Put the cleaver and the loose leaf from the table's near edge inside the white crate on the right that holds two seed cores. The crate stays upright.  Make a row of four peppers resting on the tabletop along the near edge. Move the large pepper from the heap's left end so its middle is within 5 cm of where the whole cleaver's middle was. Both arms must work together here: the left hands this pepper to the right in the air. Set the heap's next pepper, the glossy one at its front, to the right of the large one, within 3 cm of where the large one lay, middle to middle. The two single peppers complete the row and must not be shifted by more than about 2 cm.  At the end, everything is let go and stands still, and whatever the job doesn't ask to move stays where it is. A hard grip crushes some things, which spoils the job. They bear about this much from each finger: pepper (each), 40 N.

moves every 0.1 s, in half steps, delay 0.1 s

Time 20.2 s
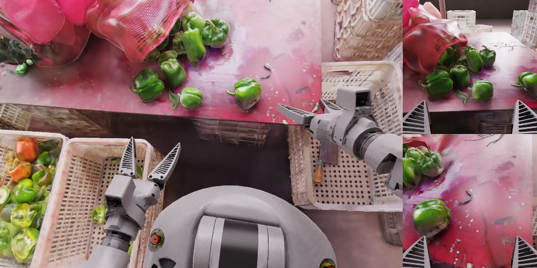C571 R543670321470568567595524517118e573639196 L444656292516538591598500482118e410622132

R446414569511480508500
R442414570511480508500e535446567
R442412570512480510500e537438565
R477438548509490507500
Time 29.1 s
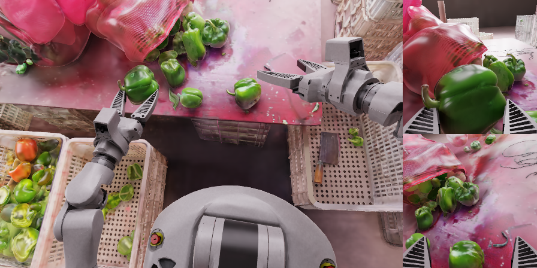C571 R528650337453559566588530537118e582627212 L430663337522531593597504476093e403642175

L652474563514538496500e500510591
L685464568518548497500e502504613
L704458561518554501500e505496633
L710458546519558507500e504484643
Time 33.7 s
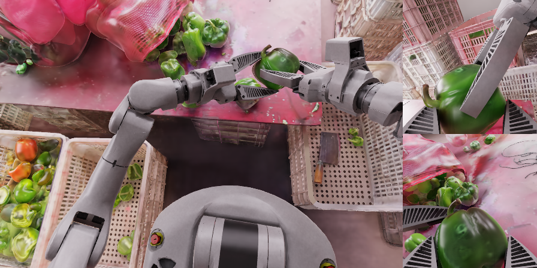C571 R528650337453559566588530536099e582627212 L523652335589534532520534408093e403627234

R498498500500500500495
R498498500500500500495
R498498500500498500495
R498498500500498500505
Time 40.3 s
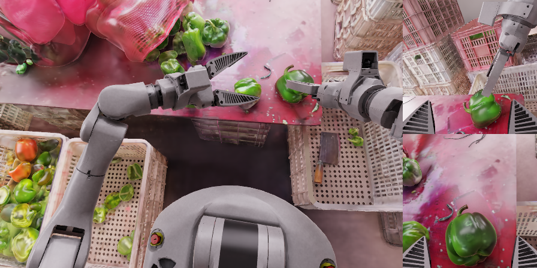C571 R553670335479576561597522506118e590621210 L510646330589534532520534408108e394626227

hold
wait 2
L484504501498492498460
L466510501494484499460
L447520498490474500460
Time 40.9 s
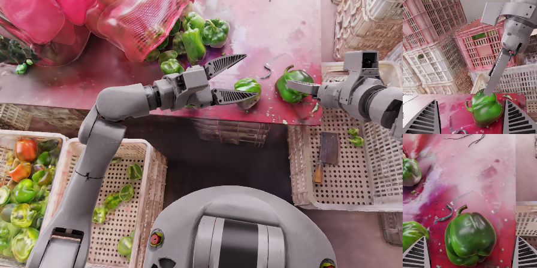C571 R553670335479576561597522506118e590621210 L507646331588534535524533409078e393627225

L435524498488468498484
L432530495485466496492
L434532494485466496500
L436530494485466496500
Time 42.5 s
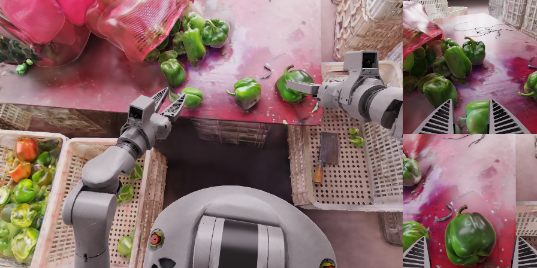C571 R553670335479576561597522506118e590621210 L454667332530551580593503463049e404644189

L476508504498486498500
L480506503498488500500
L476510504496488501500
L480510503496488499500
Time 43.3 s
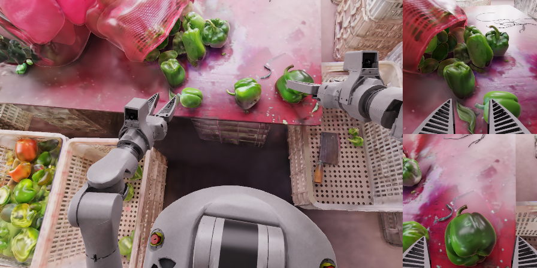C571 R553670335479576561597522506118e590621210 L445672332519555582598500478049e412647189

L486506504498494500500
L482506503498492502500
L486504504500494500500
L496500503
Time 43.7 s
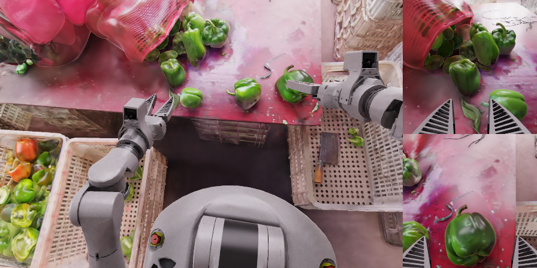C571 R553670335479576561597522506118e590621210 L443673333515556581598500482049e414647189

L498498502
hold
L499496504
L499496504
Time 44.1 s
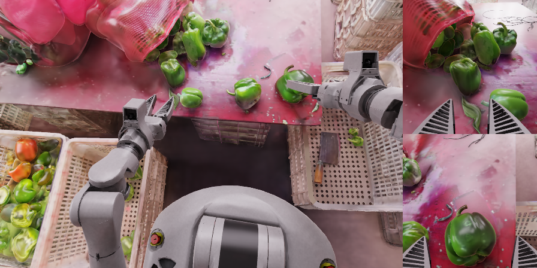C571 R553670335479576561597522506118e590621210 L443673332515556581598499482049e415647189

L498498502
hold
hold
hold
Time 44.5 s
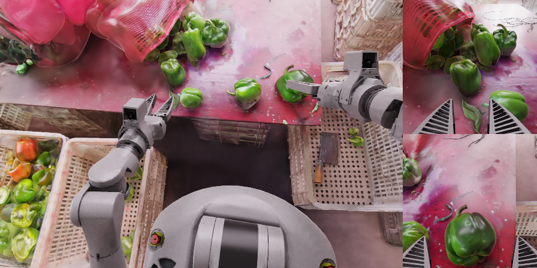C571 R553670335479576561597522506118e590621210 L443673333515556582598499482049e415647189

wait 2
L499518506
L498534511
L498552512498498498500
L500556514
L498550514
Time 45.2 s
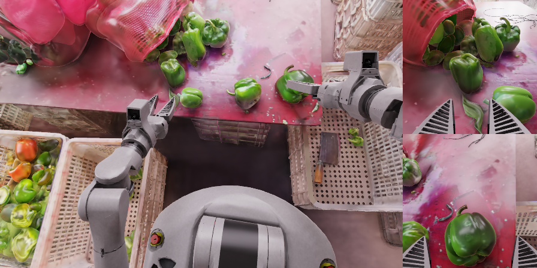C571 R553670335479576561597522506118e590621210 L443680335515556582599499483049e415648188

L499528508
L501524506500498498500
L504524510
L504524510
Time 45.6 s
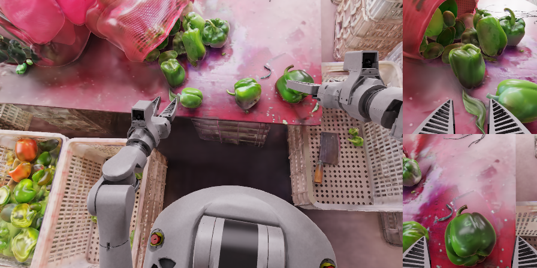C571 R553670335479576561597522506118e590621210 L443686337515556582599498484049e416648188

L504516510
L505512507
L505510507
L505510507
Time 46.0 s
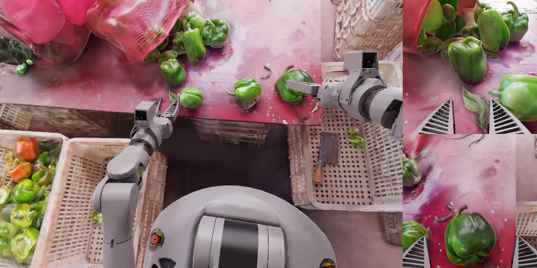C571 R553670335479576561597522506118e590621210 L443690339515556581599497484049e417648188

L505508507
L505508505
L505506505
L505502503
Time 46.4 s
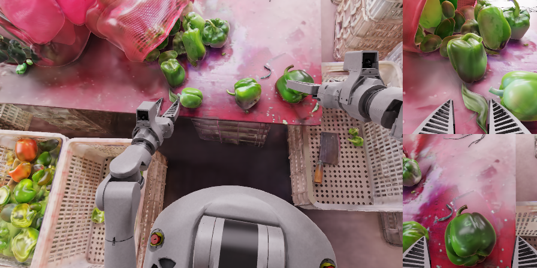C571 R553670335479576561597522506118e590621210 L443692339515556581599497484049e417648189

L505498503
L504498501
L504498501
L504498501
hold
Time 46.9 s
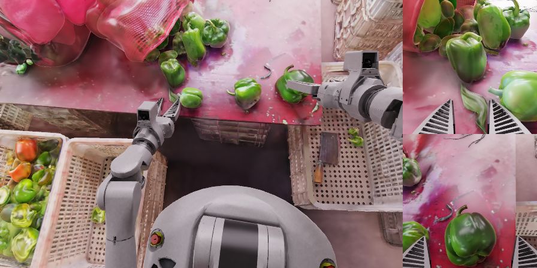C571 R553670335479576561597522506118e590621210 L444693340515556582599497484049e417648189

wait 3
L500500502
L501502504
L501504504
L500504502
L500504500
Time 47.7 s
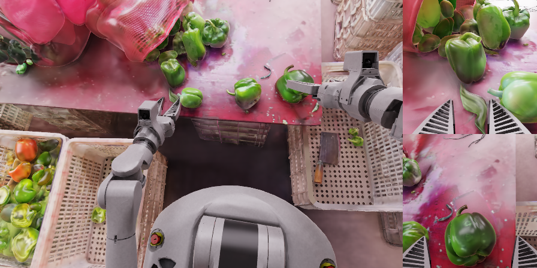C571 R553670335479576561597522506118e590621210 L444693340515556582599497484049e418648190

L500504500
L500506500
L500506498
L500506498
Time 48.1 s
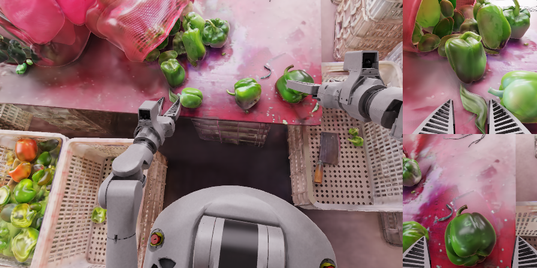C571 R553670335479576561597522506118e590621210 L444693341515556582599497484049e418648190

L500506498
L500508498
L500508498
L499508496
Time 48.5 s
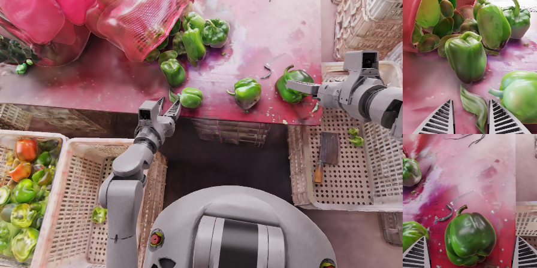C571 R553670335479576561597522506118e590621210 L444694341515555582599497484049e418648190

L500500500
hold
hold
hold
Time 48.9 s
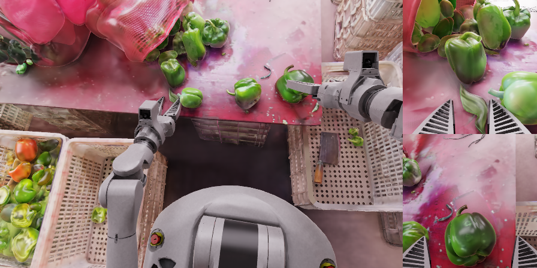C571 R553670335479576561597522506118e590621210 L444694341515556582599497484049e418648190

L496500499
L494498501
L486498502
L478498503
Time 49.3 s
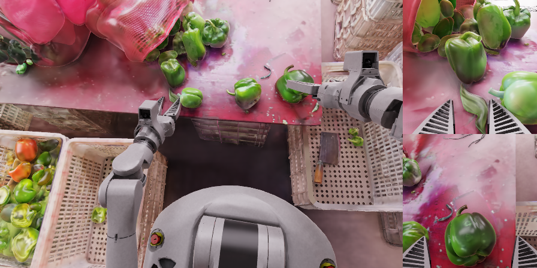C571 R553670335479576561597522506118e590621210 L444693341515556582599498484049e417648190

L480500503
L490502500
L492502499
L490502500
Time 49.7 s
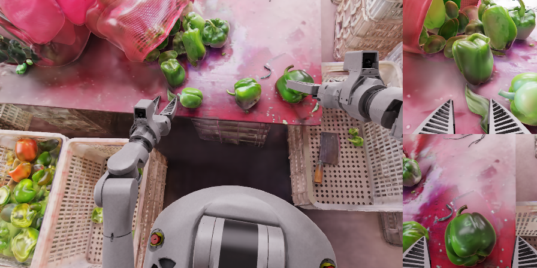C571 R553670335479576561597522506118e590621210 L440693342514556582599498484049e416648190

L488502500
L490502502
L490502502
L494502501
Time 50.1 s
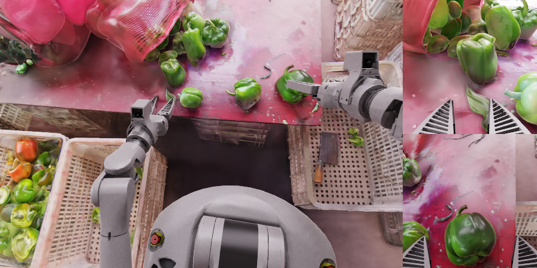C571 R553670335479576561597522506118e590621210 L438693342514556582599498484049e415647190

hold
hold
hold
hold
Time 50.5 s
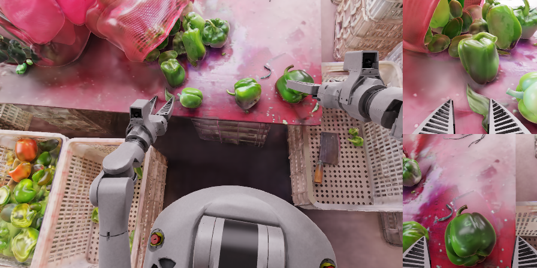C571 R553670335479576561597522506118e590621210 L438693342514556582599498484049e415647191

hold
hold
L504498501502494500494
L507496503502488500494
L514496500502484500500
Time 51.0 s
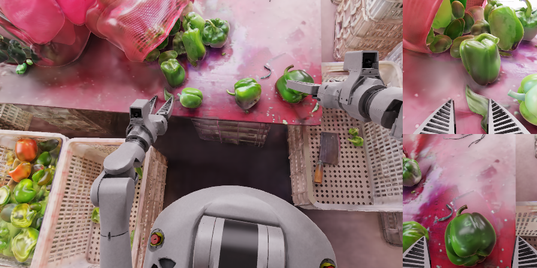C571 R553670335479576561597522506119e590621210 L438693342512555582599497487045e416648190

L510498498500490500500
L510498500502488500500
L507498503502482502500
L517500503502480500500
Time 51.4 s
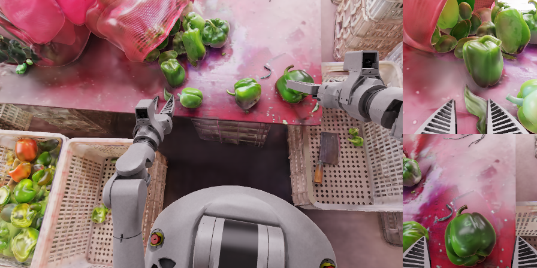C571 R553670335479576561597522506119e590621210 L439693343504555584600498497043e424649190

L511500502500486498500
L511500506500486498500
L507502507502480500500e530500509
L513500506502484500500e515500508
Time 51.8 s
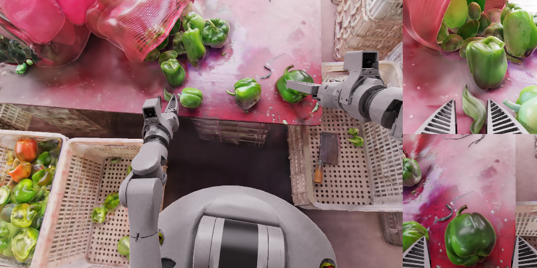C571 R553670335479576561597522506119e590621210 L440693344494554584600497509043e432649190

L507500503
L503500504
L505500503
L502502502e479500505
